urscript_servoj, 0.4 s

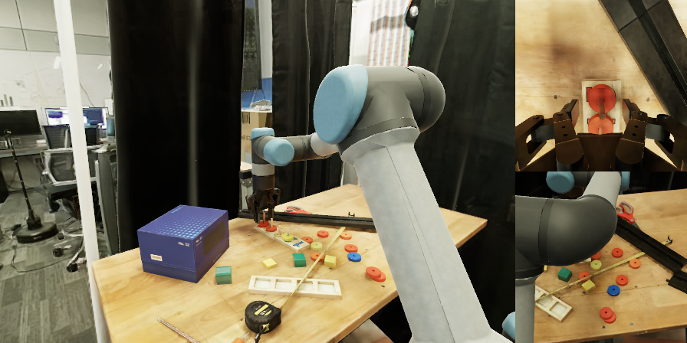R joints -204 -56 76 -110 -90 -18, 701 -159 50, 0 0 -100, -9 -100 0, 51. Camera 52 474 444, 71 -66 -25, -69 -73 -3
servoj([-3.5527, -0.9752, 1.3289, -1.9227, -1.5693, -0.3178])
rq_move(102)

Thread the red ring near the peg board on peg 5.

servoj([-3.5512, -0.9895, 1.3044, -1.8894, -1.5700, -0.3169])
